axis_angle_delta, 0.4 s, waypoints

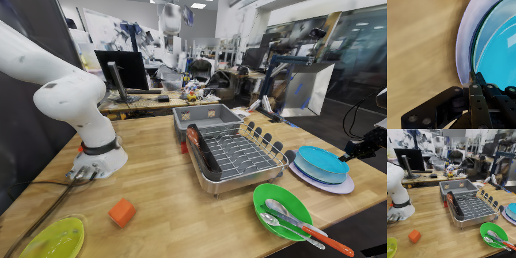R 451 -229 64, 14 39 -91, 36 83 42, 3. Camera 272 552 469, 80 -25 -55, -28 -96 2

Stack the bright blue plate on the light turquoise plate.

position: -1.0 1.5 0.0; rotation: 0.01 -1.00 -0.06 1.0; gripper: 0.0
